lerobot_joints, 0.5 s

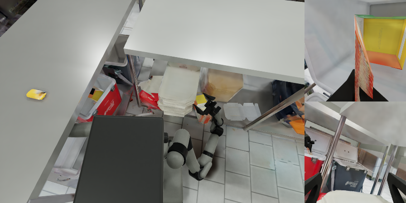R joints 38 32 53 -130 70 -11 -78, 312 -311 578, 47 76 44, 71 -63 32, 89. L joints -18 101 -13 -92 -2 -43 -41, 459 454 490, 46 -25 -85, -75 40 -53, 1. Camera -170 -43 1449, 47 3 -88, 3 -100 -2
{"right_j1.pos": 38.3, "right_j2.pos": 32.0, "right_j3.pos": 52.7, "right_j4.pos": -130.4, "right_j5.pos": 69.9, "right_j6.pos": -11.2, "right_j7.pos": -77.6, "right_grip.pos": 99, "left_j1.pos": -17.8, "left_j2.pos": 100.6, "left_j3.pos": -13.1, "left_j4.pos": -92.5, "left_j5.pos": -1.6, "left_j6.pos": -43.1, "left_j7.pos": -41.2, "left_grip.pos": 2}

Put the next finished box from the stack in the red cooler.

{"right_j1.pos": 38.3, "right_j2.pos": 32.0, "right_j3.pos": 52.7, "right_j4.pos": -130.4, "right_j5.pos": 69.9, "right_j6.pos": -11.2, "right_j7.pos": -77.6, "right_grip.pos": 100, "left_j1.pos": -16.8, "left_j2.pos": 100.5, "left_j3.pos": -13.0, "left_j4.pos": -91.6, "left_j5.pos": -1.7, "left_j6.pos": -43.1, "left_j7.pos": -47.9, "left_grip.pos": 0}
